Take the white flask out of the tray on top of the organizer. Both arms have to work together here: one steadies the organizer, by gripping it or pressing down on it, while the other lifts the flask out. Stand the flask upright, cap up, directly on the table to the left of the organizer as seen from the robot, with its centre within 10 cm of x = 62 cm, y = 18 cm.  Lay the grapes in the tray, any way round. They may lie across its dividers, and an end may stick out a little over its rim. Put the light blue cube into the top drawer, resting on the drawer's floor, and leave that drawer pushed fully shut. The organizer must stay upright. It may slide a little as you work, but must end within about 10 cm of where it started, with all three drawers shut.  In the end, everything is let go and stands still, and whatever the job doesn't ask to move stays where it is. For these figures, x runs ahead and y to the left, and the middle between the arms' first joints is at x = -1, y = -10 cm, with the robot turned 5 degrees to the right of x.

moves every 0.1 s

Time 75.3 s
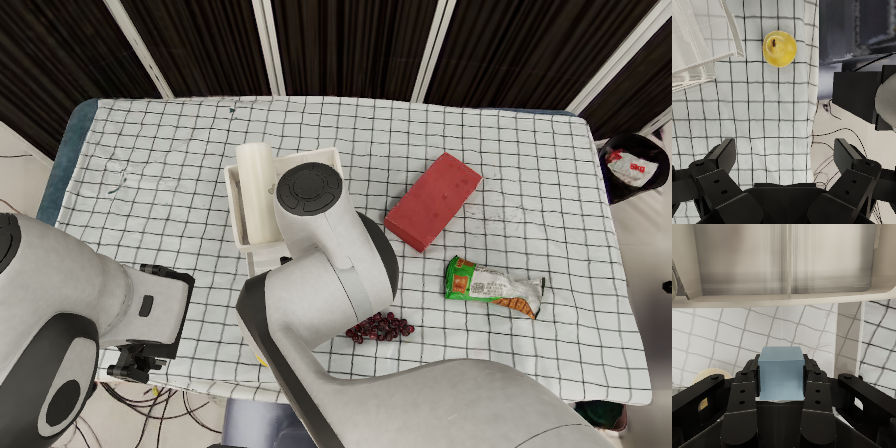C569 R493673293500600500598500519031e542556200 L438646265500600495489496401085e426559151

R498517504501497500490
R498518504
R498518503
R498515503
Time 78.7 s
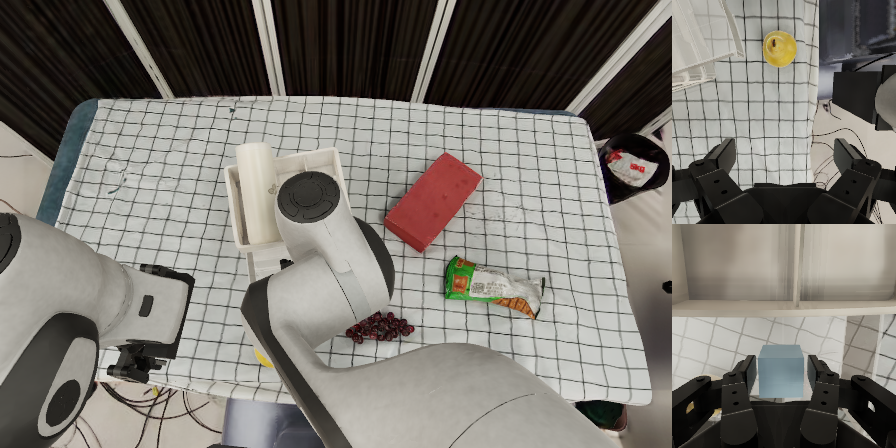C569 R492679294501600500598499521046e541557203 L438646265500600495489496401085e426559151

R500476500503500501500
R500457493508500502500
R500441486512500503500
R500450469515500504500
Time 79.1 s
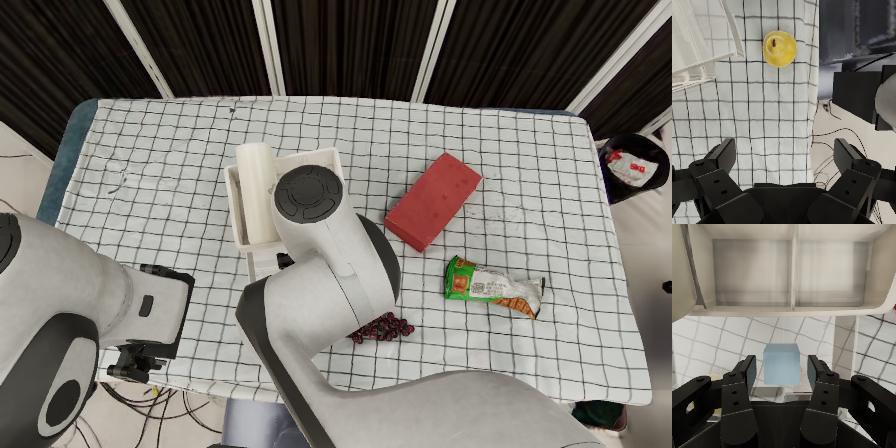C569 R492670296499600506598499522046e542555198 L438646265500600495489496401085e426559151

R501466453517501504500
R501483444517501505500
R501500440518502505500
R502508441519503506500
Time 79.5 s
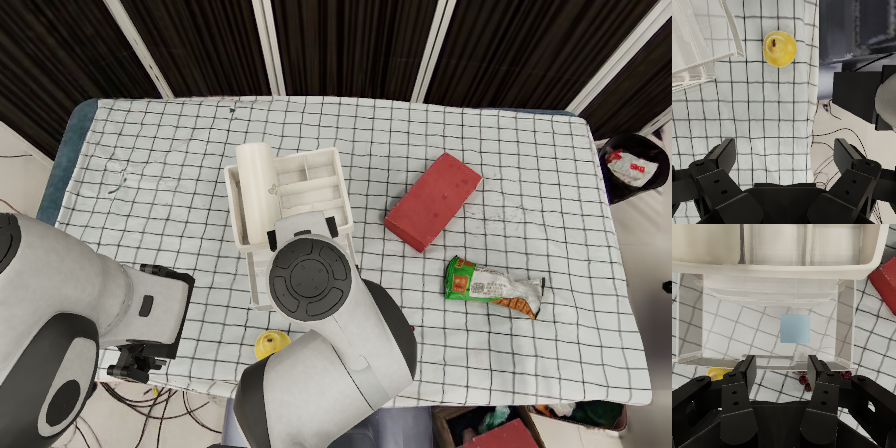C569 R490661283495597522597500524046e547551178 L438646265500600495489496401085e426559151

R502511447518503505500
R502522462517503504500
R500533477515502503500
R500531489511502503500
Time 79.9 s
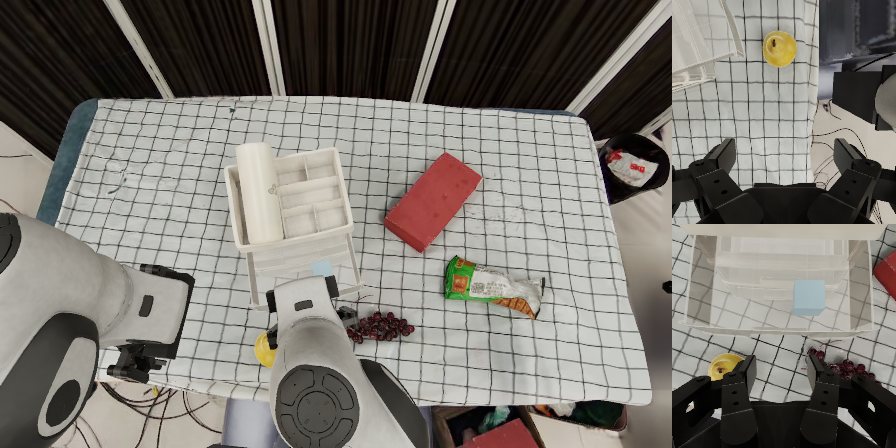C569 R489667272492593537597499523046e548551167 L438646265500600495489496401085e426559151

R498526508507502502500
R493518524504502503500
R489511537503502503500
R484508543501501503500
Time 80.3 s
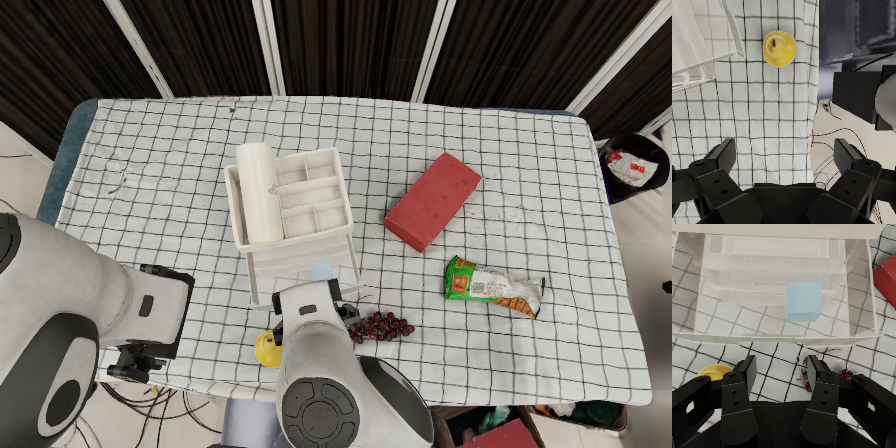C569 R490671275493591541597497522046e545551171 L438646265500600495489496401085e426559151

R481506545500501504500
R479506545500501504500
R479506544500501504500
R479506542499501503500
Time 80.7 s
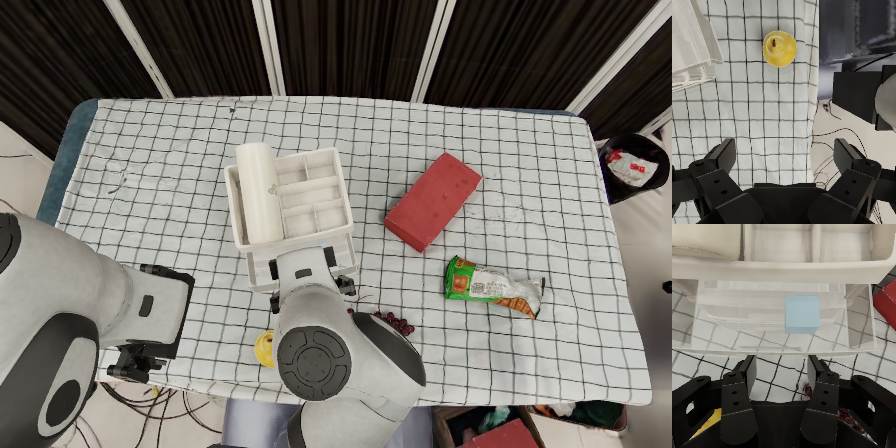C569 R488671289493590542598497522046e543552184 L438646265500600495489496401085e426559151

R482506531499501503500
R483507526
R484507522
R485506520
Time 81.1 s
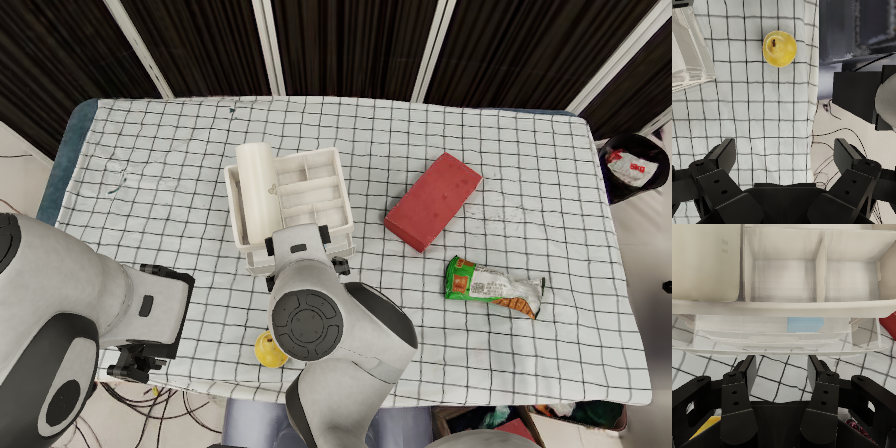C569 R486672296492590542598498522046e544553192 L438646265500600495489496401085e426559151

R486506519
R488505516
R489505515
R490505513
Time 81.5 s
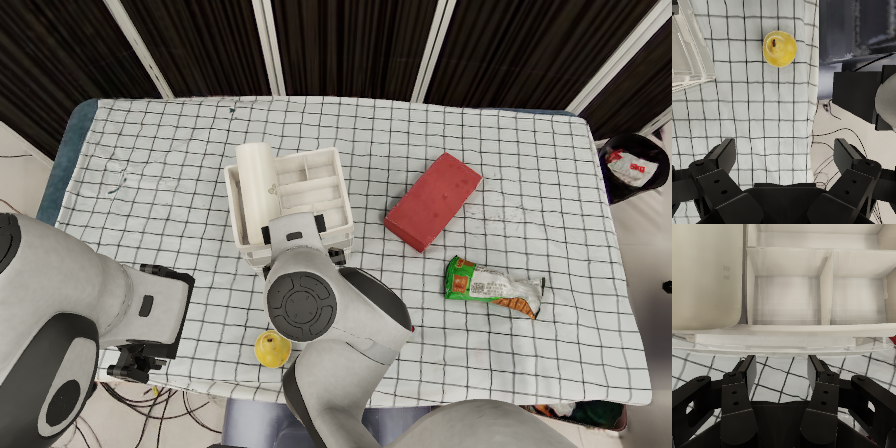C569 R484672300492591542598498522046e544554197 L438646265500600495489496401085e426559151

R491505513
R492505510
R492505511
R492505511
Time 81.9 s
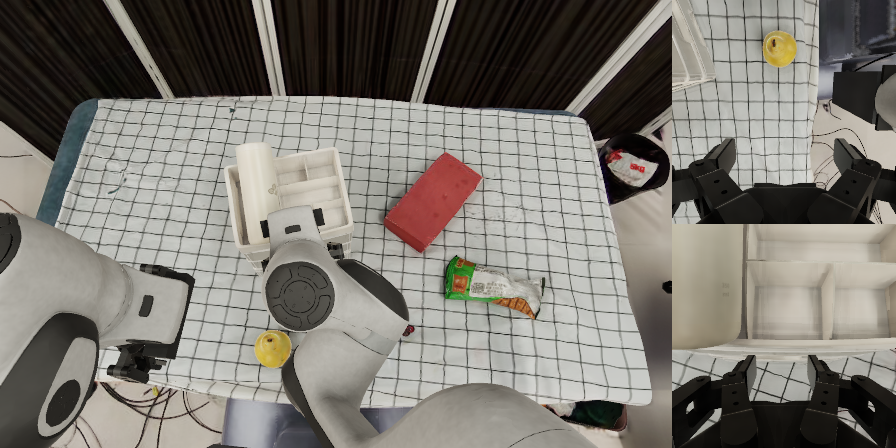C569 R484672303492591541598498522046e544555199 L438646265500600495489496401085e426559151

R492505509
R493505507
R493505506
R493505506
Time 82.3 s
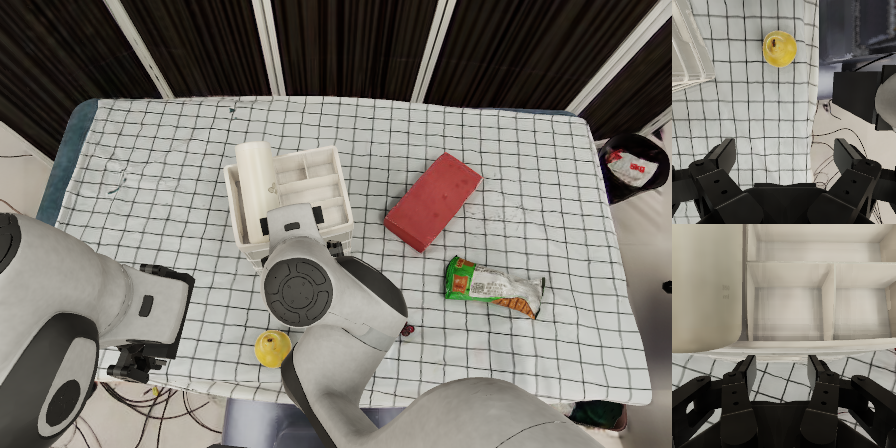C569 R484672303492591541598498522046e544555200 L438646265500600495489496401085e426559151

R493505505
R493504505
R493504505
R494503504
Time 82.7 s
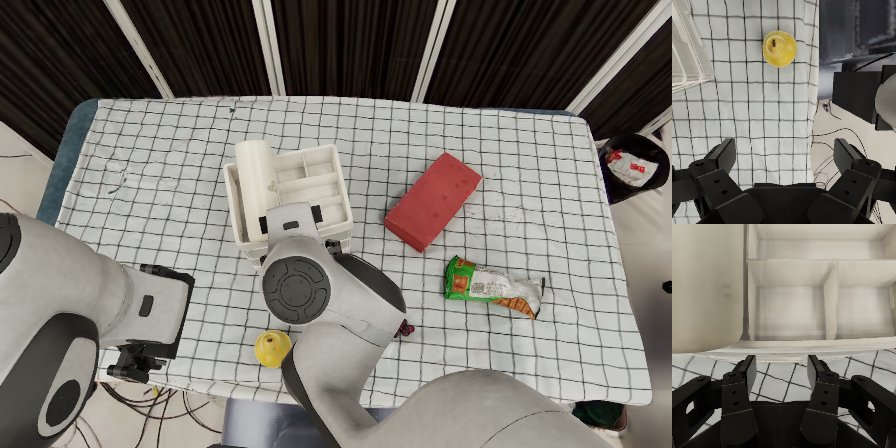C569 R483673304492591542598499521046e544556201 L438646265500600495489496401085e426559151

R496502502
R497501501
hold
hold
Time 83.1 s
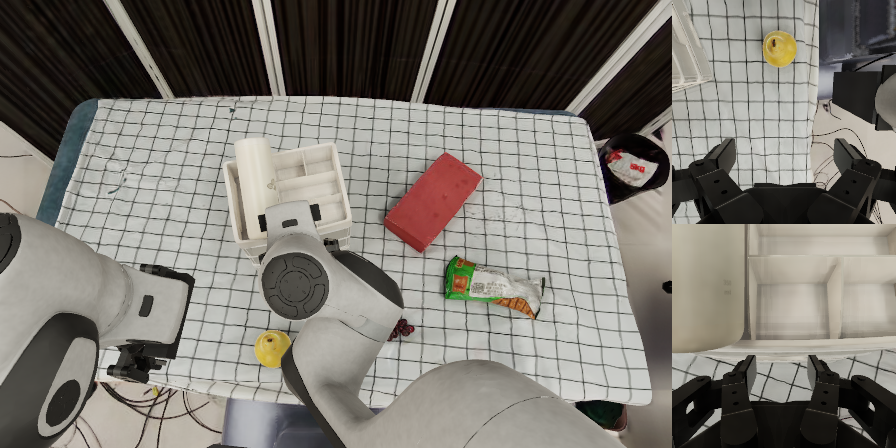C569 R482674305492591541598500521046e544556203 L438646265500600495489496401085e426559151

R500498499
R500498499
R500498499
R500498499
R500498498
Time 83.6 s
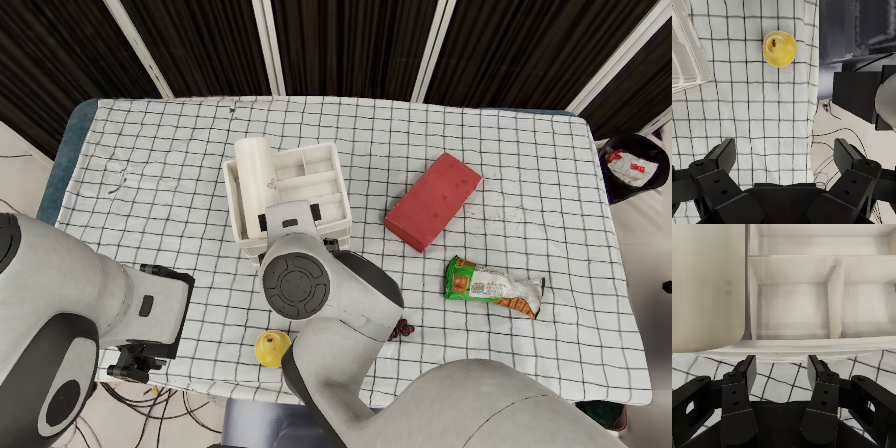C569 R482674305491591541598500521046e544556203 L438646265500600495489496401085e426559151

R500498498
R501499498
R501498496 L500499505500496500500
R501498493 L500498509500492500500
R503495483 L501496518501484500500
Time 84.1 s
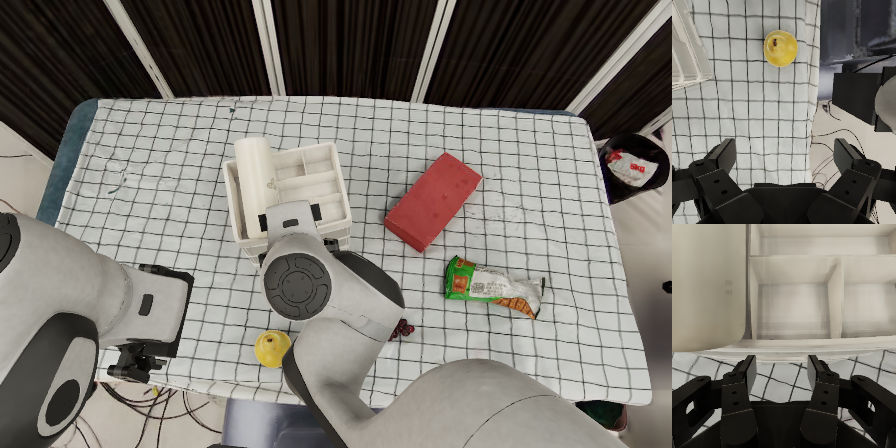C569 R482674305491591541598501521046e544556203 L438646265500600495491495400085e426559151

R505492474 L501493526501478499500
R513482471500494499500 L503492533501475499500
R520475472500488499500 L504492537501473498500
R522476479500488498500 L505495530500480499500
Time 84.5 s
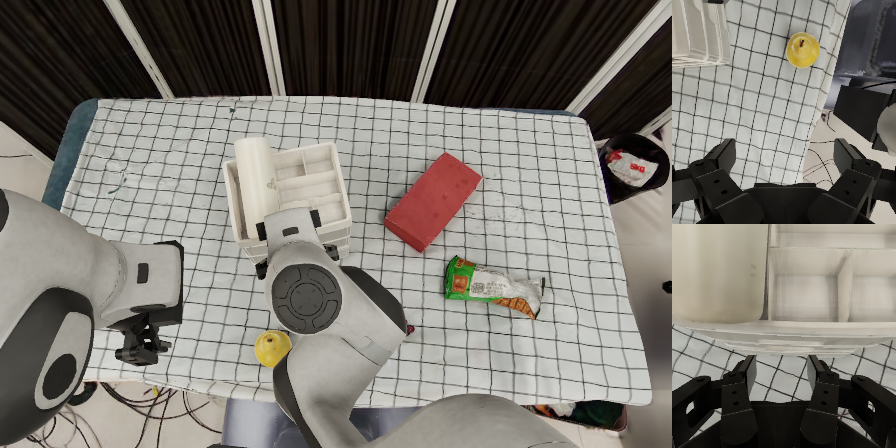C569 R481670301485590541596503527046e544554197 L437644271501600497515497401085e429557155

R526473486501485497500 L506496530500480498500
R525472489501482497500 L506495531501478498500
R524471491501478498500 L506494535501475498500
R523469491501476499500 L505492537501473498500
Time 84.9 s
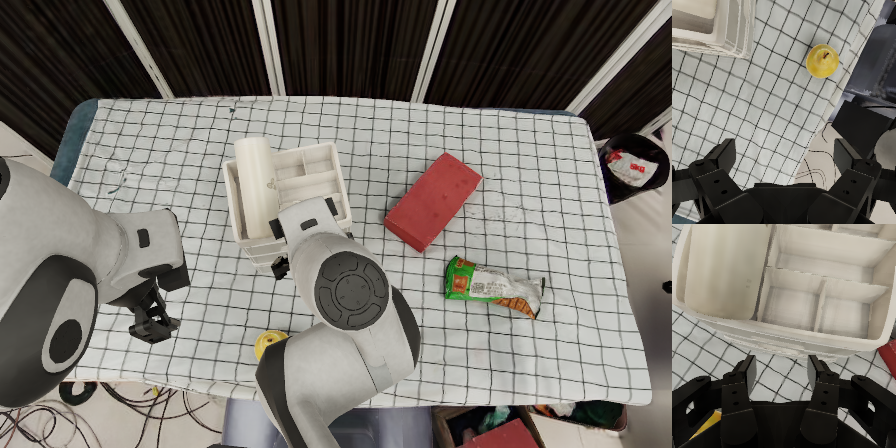C569 R487661301479589540590502543046e544552187 L437643278502600498535498406085e431554161

R521470491500475499500 L506492538501473498500
R518470491499474499500 L506493539501473498500
R513472494498474500500 L507493539501472498500
R509473498498473501500 L507494539501472498500
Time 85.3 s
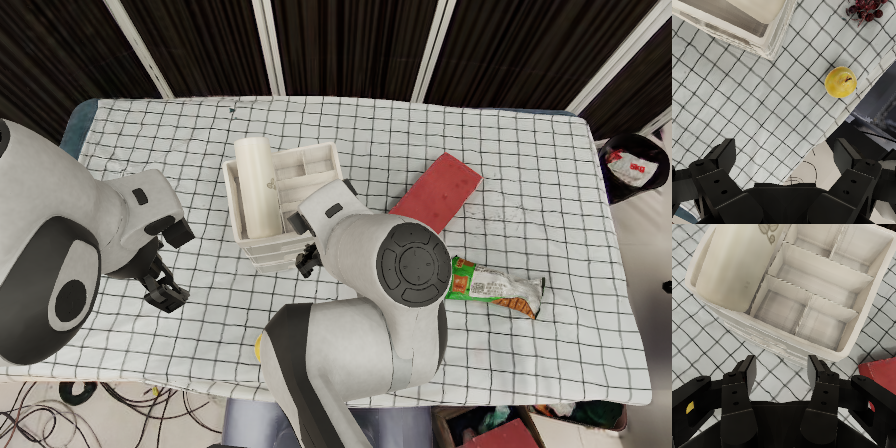C569 R494653302472589537578498563046e546551181 L438640286503600500558499419085e432553168

R505476504497473502500 L508494540502472498500
R503479508497473503500 L509494540502472498500
R500482513497472504500 L512494540502472498500
R497486518497472504500 L513495540501472497500
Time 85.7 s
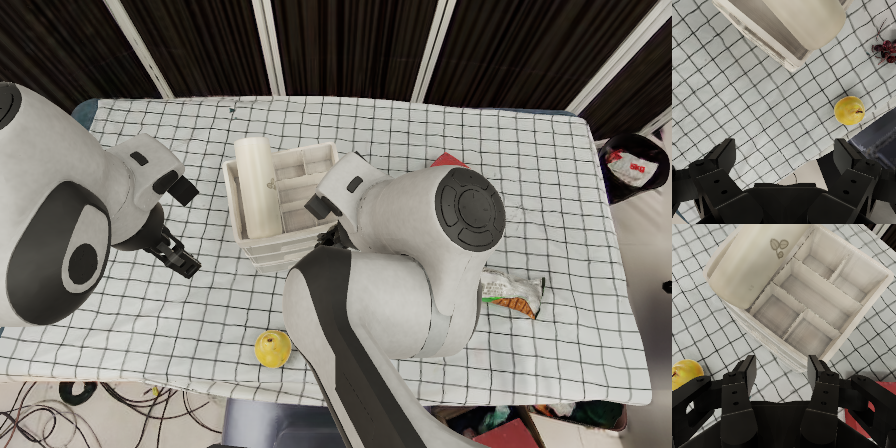C569 R498646306465589529560498580046e548551182 L439639295502600503578500437085e434551175

R493491525497472504500 L516495541501472497500
R490495530497472504500 L517496541502472497500
R488498535497472505500 L520497542502472498500
R488499539497472505500 L522497542502473498500
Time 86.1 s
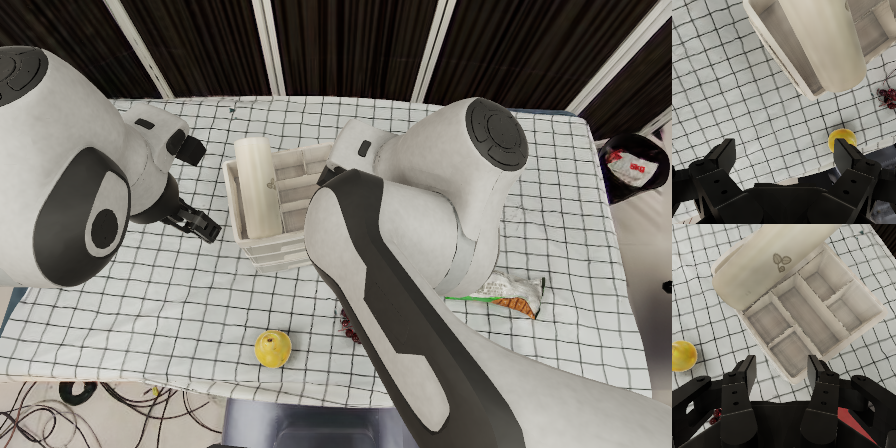C569 R499644315459589519539498592046e548553192 L443637304502600505592500460085e434551183

R488499543498472505500 L525498542501473498500
R488498546498472505500 L527499543501473499500
R488498548498472505500 L528500544501473500500
R487499550497473505500 L529501544502474501500
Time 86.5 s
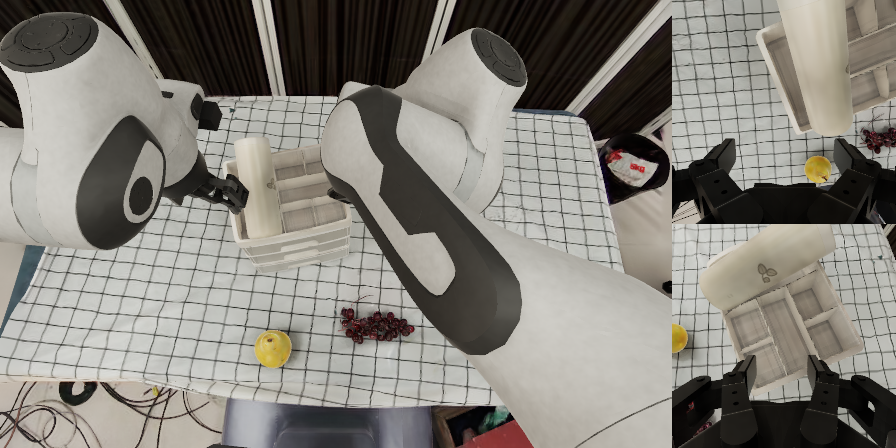C569 R499643327454589509516498599046e547558207 L452637312502600506599499485085e434551191

R488499539497479504500 L522501537502480501500
R489501538498480504500 L519501534501482501500
R490501533498481503500 L516500531501484501500
R490500530498482502500 L515500529501485501500
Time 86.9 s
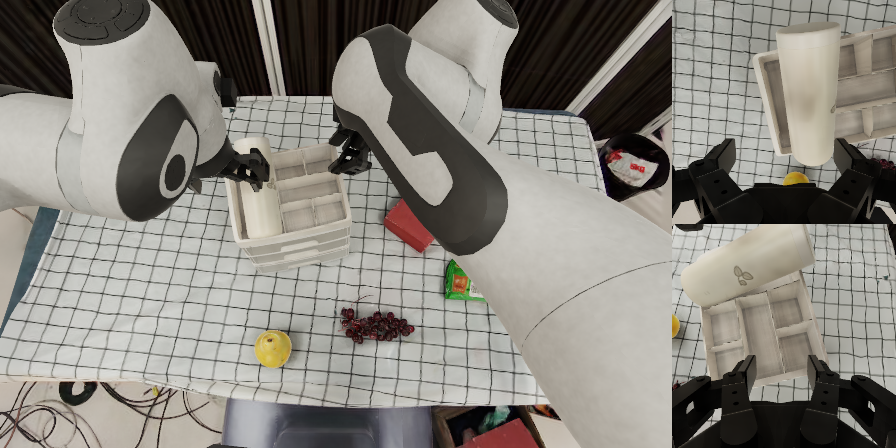C569 R498644338451587501500499600046e547566221 L457637319500600507600499503085e434552199

R490499527498484502500 L515500526501487501500
R491498519498487502500 L511500520501491501500
R491498515499488502500 L510500517501492501500
R491497511499489501500 L509500515501493501500
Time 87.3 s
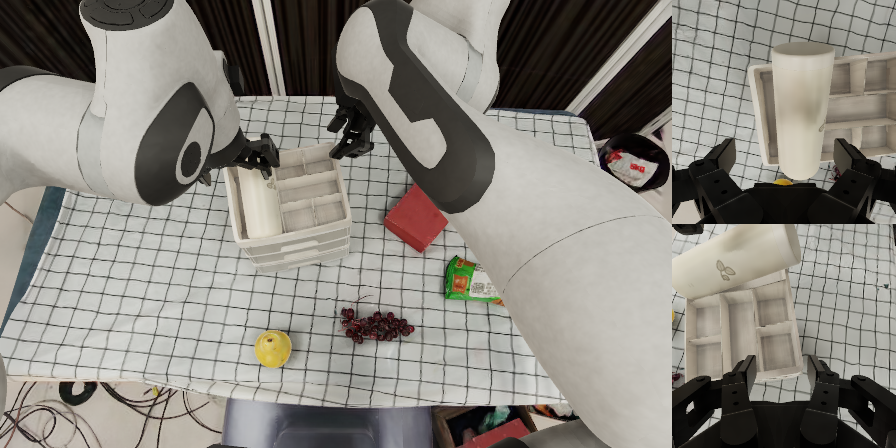C569 R498645346451587497492499600046e547573230 L460637323500600508599499512085e434552203

R491496509499490501500 L509499515501494501500
R491496507498490501500 L509499514500494501500
R491497506498490502500 L509500514500494501500
R491497506498490502500 L508500514500494501500
